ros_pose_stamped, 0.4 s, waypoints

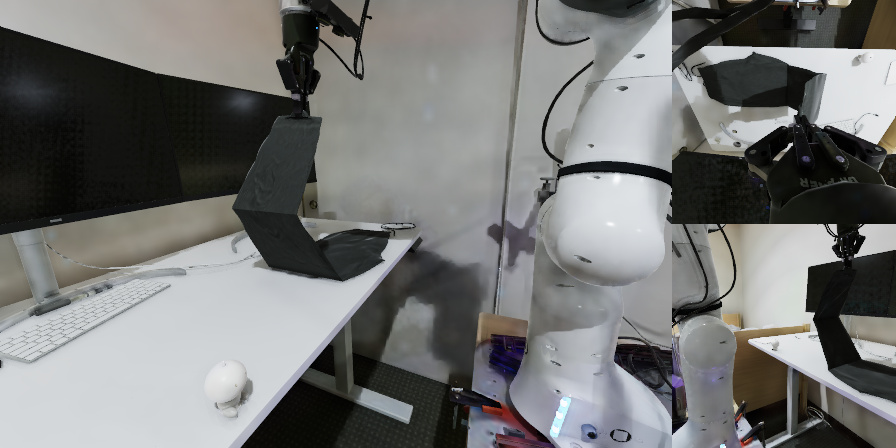R 513 -4 413, 12 -2 -99, -1 100 -2, 9. Camera 133 525 300, 48 -84 -24, -87 -48 -4
pose: {position: {x: 0.5131, y: -0.0039, z: 0.4128}, orientation: {x: -0.008, y: 0.998, z: -0.008, w: 0.058}}
gripper: {position: 0.0086}

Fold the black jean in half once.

pose: {position: {x: 0.5253, y: -0.0604, z: 0.4221}, orientation: {x: -0.004, y: 0.998, z: 0.001, w: 0.056}}
gripper: {position: 0.0000}
